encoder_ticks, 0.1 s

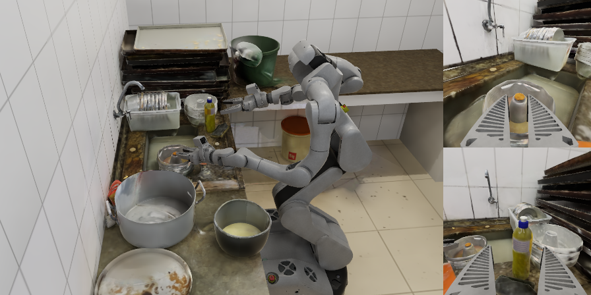R joints -127 6 20 -152 19 -3 1, 316 -390 165, 93 -22 -29, -23 -97 0, 99. L joints 50 9 30 -103 -2 28 -19, 553 -155 49, 62 -70 -35, -75 -67 1, 37. Camera 517 1574 1254, -8 -82 -56, -100 10 0
598,2113,2278,317,2260,2015,2059,99,2613,2155,2393,878,2027,2366,1830,37

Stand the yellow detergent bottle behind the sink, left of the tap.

601,2095,2276,322,2268,2022,2033,99,2603,2146,2399,895,2030,2358,1832,37
